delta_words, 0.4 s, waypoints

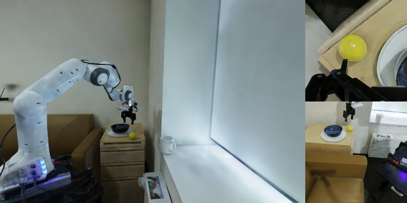R -214 373 1323, -1 100 6, -86 -4 51, 88. Camera 709, 0 13 99, 100 -1 0

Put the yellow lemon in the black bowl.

R right 32 up 4 near 9 tipnear 3 ccw 19 tipright 1 open 1
